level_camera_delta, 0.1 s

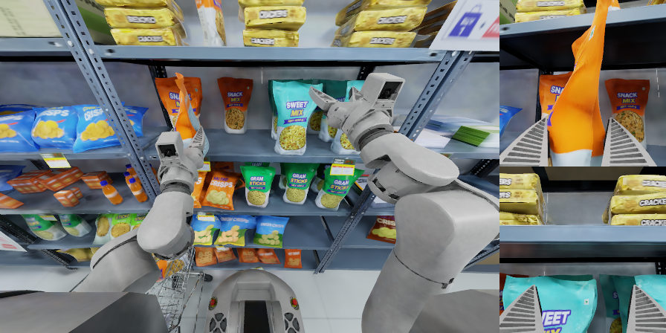R 259 39 503, 1 -29 96, 100 0 -1, 118. L -208 156 462, -19 -24 95, 98 0 20, 76. Base. Camera 299, 0 54 84, 100 0 0

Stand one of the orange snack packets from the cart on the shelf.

R500500500500500500502 L516501516499498501460 B500500500
